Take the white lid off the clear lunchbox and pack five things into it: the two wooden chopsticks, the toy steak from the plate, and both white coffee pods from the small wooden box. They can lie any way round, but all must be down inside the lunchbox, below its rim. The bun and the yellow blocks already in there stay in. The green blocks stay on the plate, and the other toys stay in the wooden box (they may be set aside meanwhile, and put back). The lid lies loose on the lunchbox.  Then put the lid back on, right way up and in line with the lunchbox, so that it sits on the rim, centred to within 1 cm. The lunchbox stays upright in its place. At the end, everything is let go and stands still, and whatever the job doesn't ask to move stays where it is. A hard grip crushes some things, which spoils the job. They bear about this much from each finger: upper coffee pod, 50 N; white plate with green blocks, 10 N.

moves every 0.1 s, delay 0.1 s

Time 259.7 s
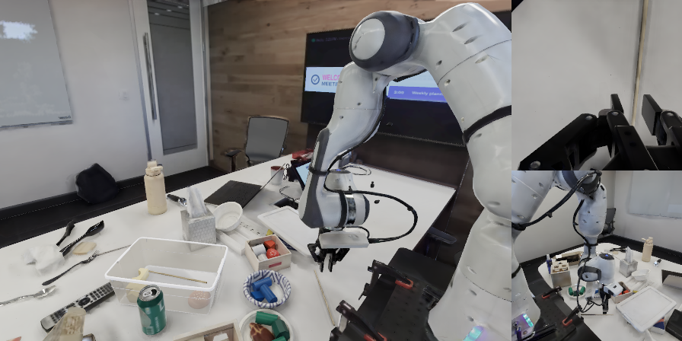C521 R562654423501600499400501495026e573487394

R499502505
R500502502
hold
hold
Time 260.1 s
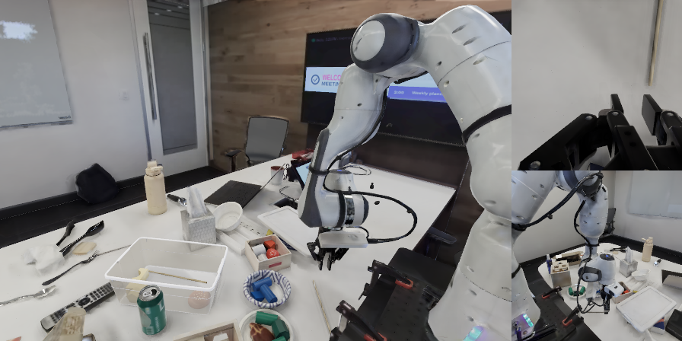C521 R562655424500600500400500495026e574487395

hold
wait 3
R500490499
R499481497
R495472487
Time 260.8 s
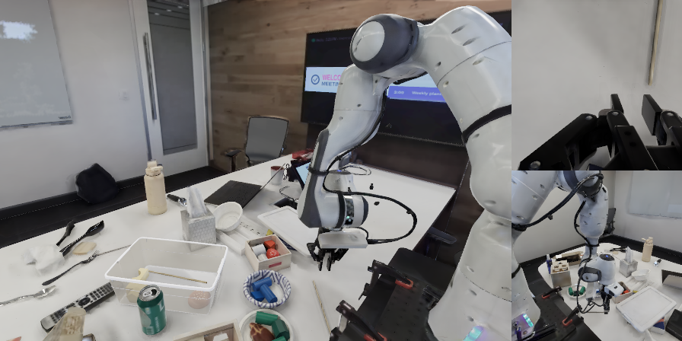C521 R562654425500600501400500496026e573487394

R492464474
R487469454
R482476439
R484493440
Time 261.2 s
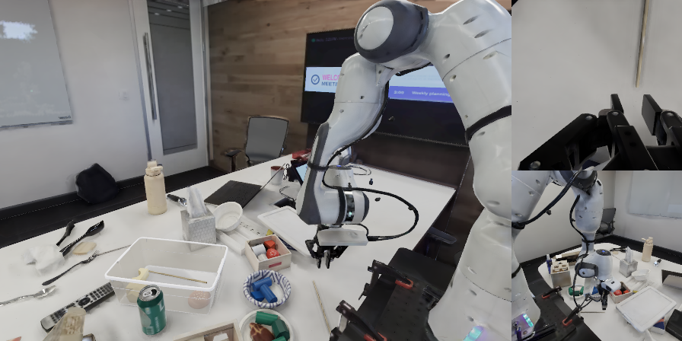C521 R558649417500600501400500494026e572483390

R488507449
R496517467
R500524482500503499500
R502520492500503499500
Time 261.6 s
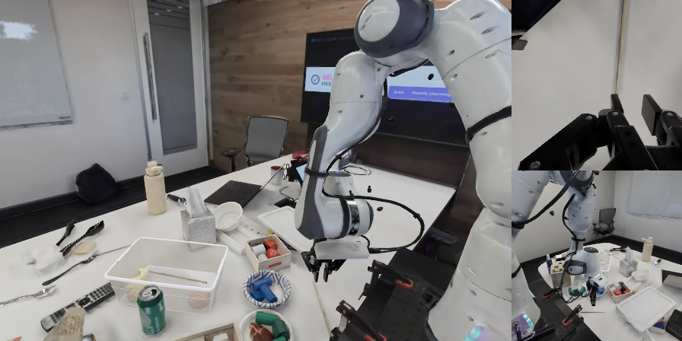C521 R554651404500600501400500493026e569483389

R501514497499503500500
R499508500499503500500
R498503502
R498501501
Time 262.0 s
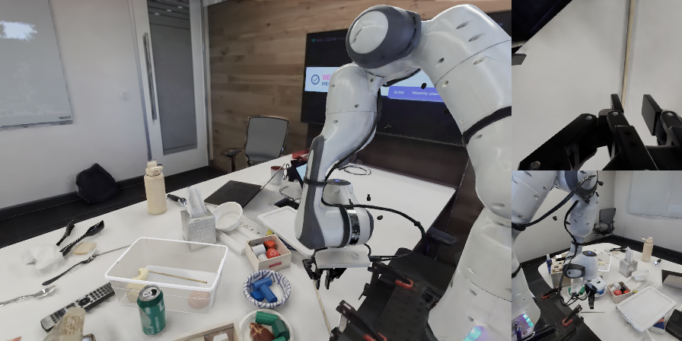C521 R555654404501600500400501494026e567487391

hold
hold
hold
hold
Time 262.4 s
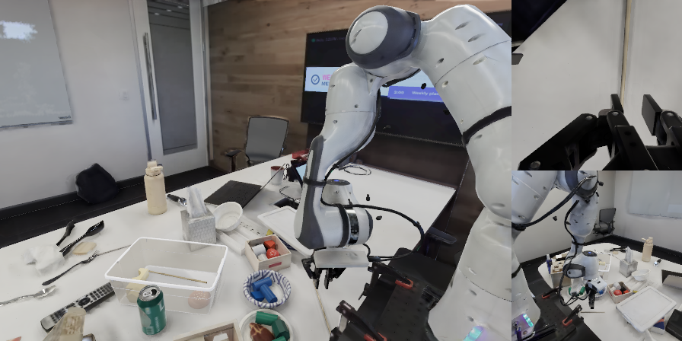C521 R554654404501600500400501496026e567487391

hold
hold
hold
hold
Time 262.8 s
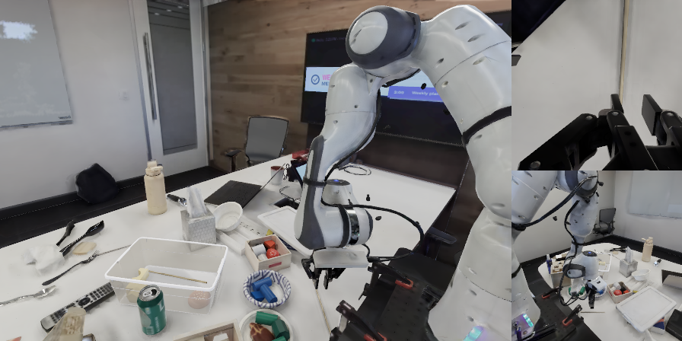C521 R554654404501600500400501496026e567487391

hold
hold
hold
hold
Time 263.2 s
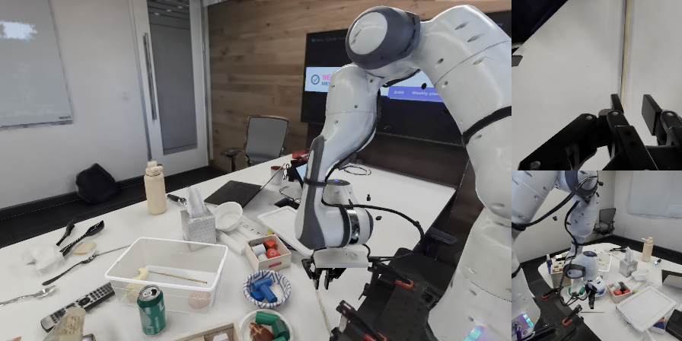C521 R555655404501600500400501496026e567488392

hold
R499507499
R499515498
R499523498
R499529500
R499528502
R498525503
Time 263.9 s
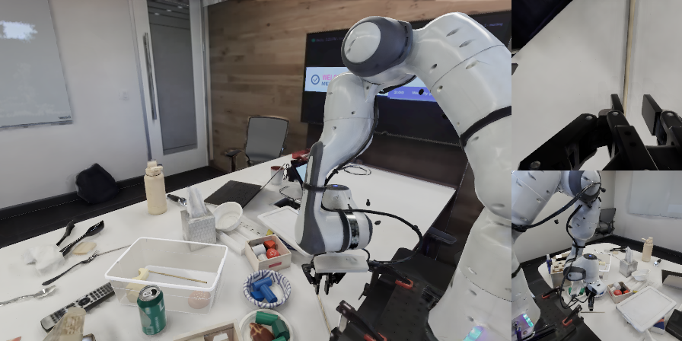C521 R555660402502600498400501495026e566493395

R497520503
R497515503503500501500
R496511503503500501500
R497508502
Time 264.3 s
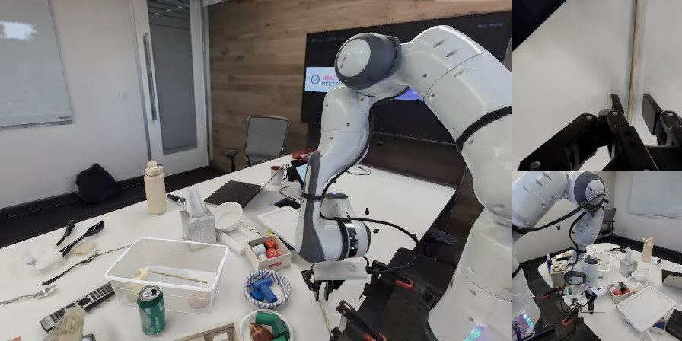C521 R555665402502600498400502495026e566498398

R496506502
R496505502
R496505502
R496504502
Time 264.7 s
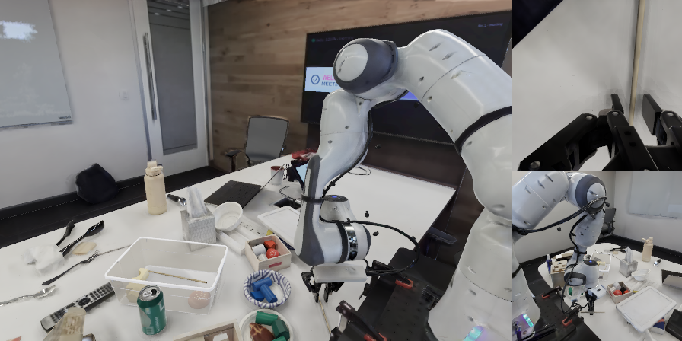C521 R555666403502600498400502495026e566500399

R497503502502501501475
R497502502502501501475
R497502502502501501478
R498502501502500501488
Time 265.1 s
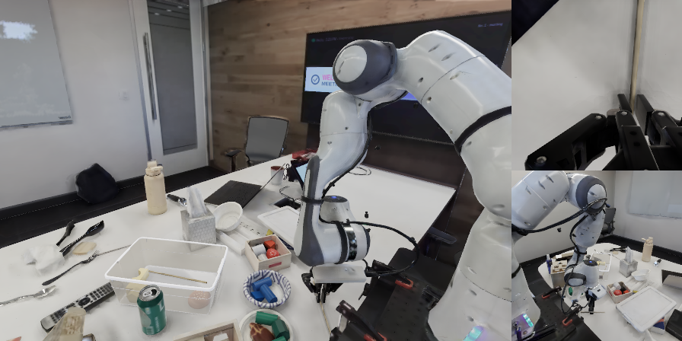C521 R555667403501600498400501496004e566500399

R498502500
R498502500
R499502499
R499502499
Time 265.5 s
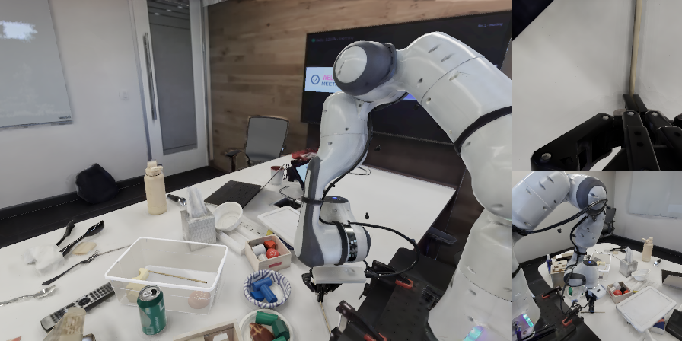C521 R555667403501600500400501496003e566501399

hold
hold
R499493499
R499484499
R498468499
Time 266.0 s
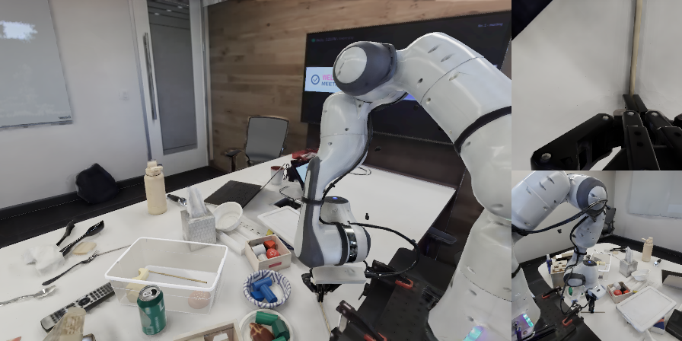C521 R554667403500600500400500496003e566499399

R498453500
R494441499
R490434496
R480434495499496498497
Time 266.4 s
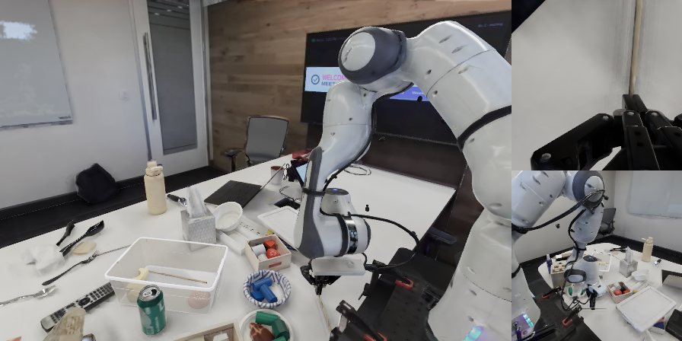C521 R552657405499600501400499495003e566491393

R472436494499492498497
R454442494500483499497
R438449495500476499497
R426460496500472500497
